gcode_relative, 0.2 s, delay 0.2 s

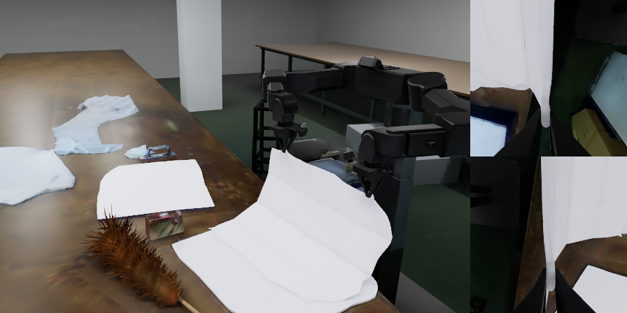R 582 25 286, -2 2 -100, 99 14 -1, 9. L 520 403 259, -1 -1 -100, -99 -16 1, 8. Base. Camera 1350 1268 787, -39 -85 -34, -91 42 0

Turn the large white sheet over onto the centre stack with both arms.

T1 G91 G1 X-19.3 Y-20.4 Z40.1 A0.0 B-0.8 C-1.4 S4.5
T2 G91 G1 X-11.9 Y-18.6 Z40.4 A-0.5 B-0.2 C-1.0 S3.9
